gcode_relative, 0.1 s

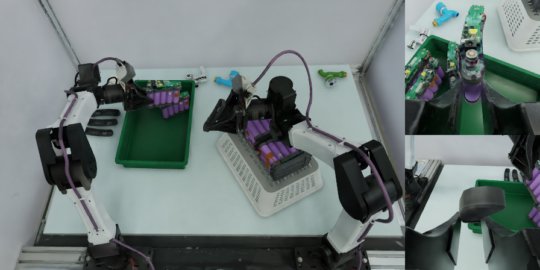R 314 23 263, -9 100 -1, 100 9 -1, 26. L 470 233 188, 35 -90 -26, -93 -37 2, 21. Camera -177 4 963, 54 6 -84, 2 -100 -6

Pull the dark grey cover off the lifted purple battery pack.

T1 G91 G1 X0.0 Y0.0 Z0.0 A0.0 B0.0 C0.0 S0.0
T2 G91 G1 X1.0 Y0.4 Z-13.8 A0.1 B-0.6 C0.1 S0.0
